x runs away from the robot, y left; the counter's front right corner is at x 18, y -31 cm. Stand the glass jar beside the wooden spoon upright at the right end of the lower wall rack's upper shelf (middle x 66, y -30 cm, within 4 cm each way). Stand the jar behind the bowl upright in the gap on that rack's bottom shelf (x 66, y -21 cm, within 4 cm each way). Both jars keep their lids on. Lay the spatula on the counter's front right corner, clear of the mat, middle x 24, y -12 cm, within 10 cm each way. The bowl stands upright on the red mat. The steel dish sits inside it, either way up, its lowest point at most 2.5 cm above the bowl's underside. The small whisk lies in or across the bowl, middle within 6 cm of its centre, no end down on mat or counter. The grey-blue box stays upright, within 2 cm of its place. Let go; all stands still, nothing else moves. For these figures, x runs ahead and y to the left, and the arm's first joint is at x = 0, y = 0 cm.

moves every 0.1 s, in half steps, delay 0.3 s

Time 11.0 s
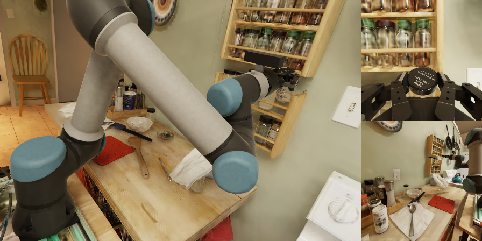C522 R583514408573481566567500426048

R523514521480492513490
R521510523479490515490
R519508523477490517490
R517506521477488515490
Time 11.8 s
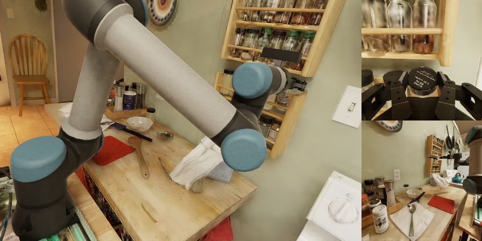C522 R591520414567508574574497433048

R509514516484490513490
R507512514486494511490
R502508510492500506514
R502500506496500502508
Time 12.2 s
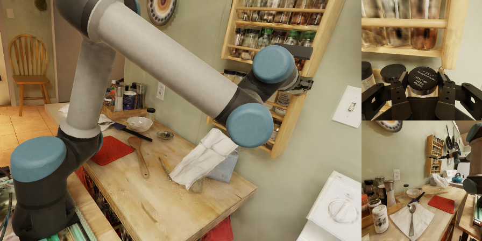C522 R594523417559524577580497440048

R498496504500500498508
R498496504
R498498502
hold
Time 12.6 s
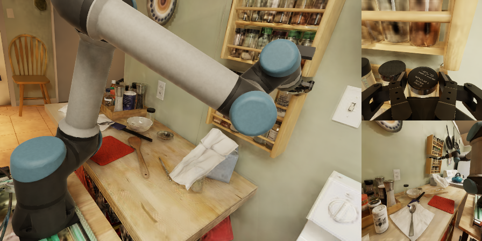C522 R595525418557530577581497441054

hold
hold
R490494490
R481490477
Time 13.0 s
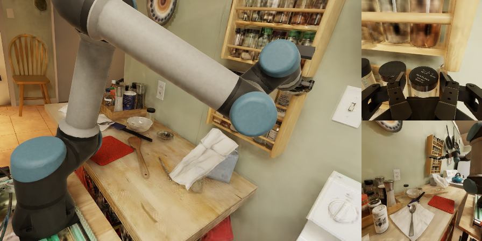C522 R595525418557529577581497441056

R464490463498504502500
R456496458498506504500
R422510453494516510500
R398522448493522514500
R375540489491520514500
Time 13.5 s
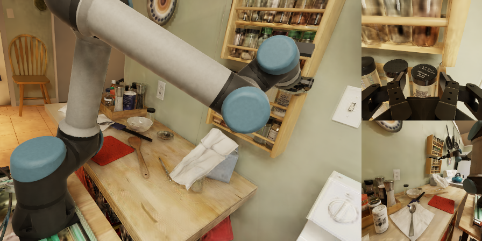C522 R591523414558530576580497440056

R377550529490512512500
R383558575492504508500
R391558586492502508500
R394560598492500506500
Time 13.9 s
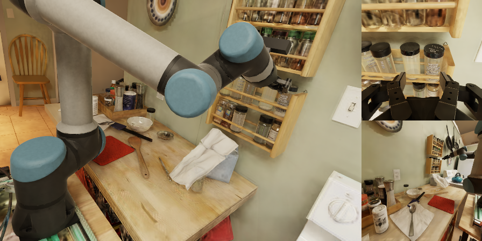C522 R573528409563538568573500432056

R394560598492498506500
R396560598494498506500
R396560598494498506500
R396560600494498506500
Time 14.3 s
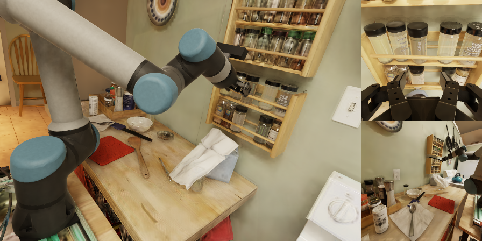C522 R553538425562544565573500431056

R398560600492498506500
R402560602494498506514
R402562604494496506514
R404564606496496504513
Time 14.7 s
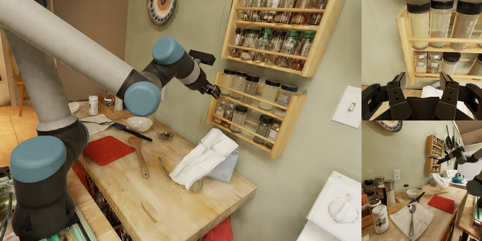C522 R534549442559549564574500432056

R404566606494494504500
R408566608496494504500
R410566610496492504500
R412566612496494504500
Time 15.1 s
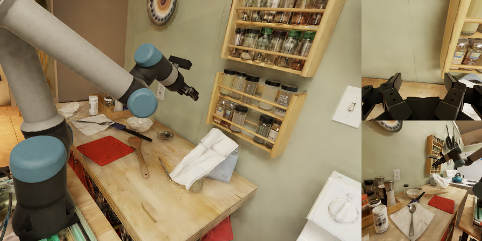C522 R517559461556553564575500434070

R414564612496492502500
R414564614496492502500
R416562613498492502500
R417562615496492504500
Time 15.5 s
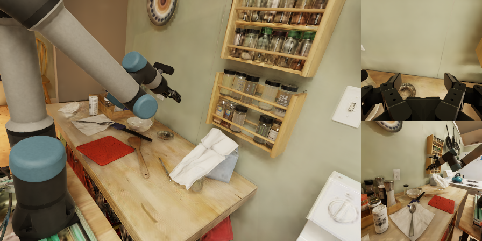C522 R501571481552556565578500438070

R416562613496492502500
R416564613496492502500
R416564613498492502500
R426556601498492502500
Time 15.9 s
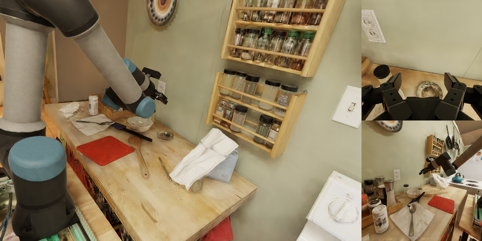C522 R485582501547558566581500442070

R436548589498494502500
R454534562
R468524543500498502500
R485512519
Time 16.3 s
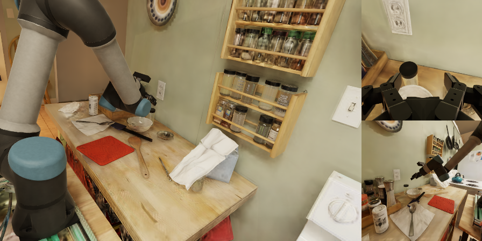C522 R471592521543560567584500446070

R494506510
hold
hold
hold
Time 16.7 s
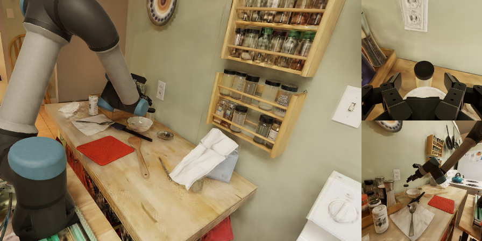C522 R466596528542560568585500447070

hold
R506514508
R515528513
R525546529
R532554537
R532550541
R528542537
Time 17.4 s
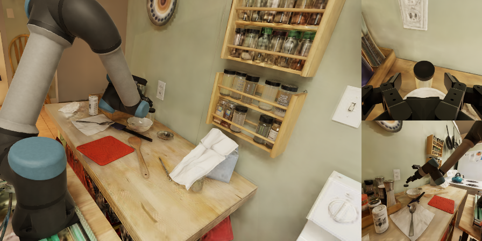C522 R467599530542560568585500447070

R521528529
R517522525
R511510514500500500460
R506504508500500500460
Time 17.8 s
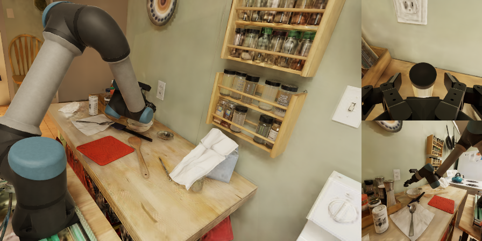C522 R472608536542560568585500447070

R502500500498500500460
R502500500498500500460
R502500500500500500460
R502500500500500500460
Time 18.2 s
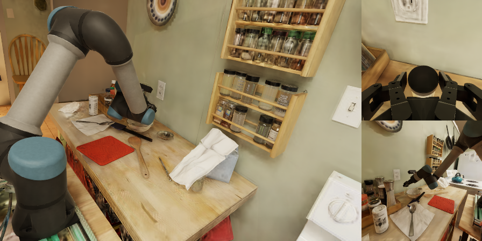C522 R473610539542560568585500447050

R502482500500500500460
R500464498
R500420500
R500390500
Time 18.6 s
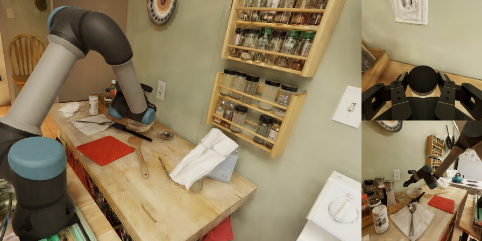C522 R474609539542560568585500447048

R511370480504502498490
R518372457506504496490
R537400414510508492490
R548430388510510492490
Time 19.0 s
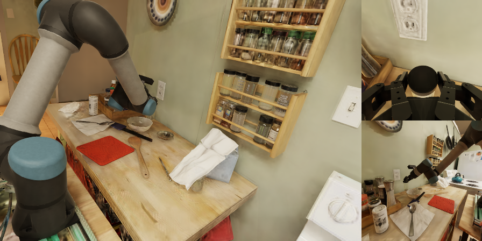C522 R474596538542561567585500447048

R559454366512512490490
R559458366512510490490
R559462364514510489490
R557462364514510489490
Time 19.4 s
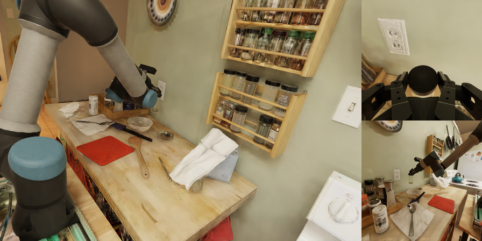C522 R480580523547556568582499443048

R557462364514512489490
R557462364514512489490
R561464363514512489490
R561464363514510489490
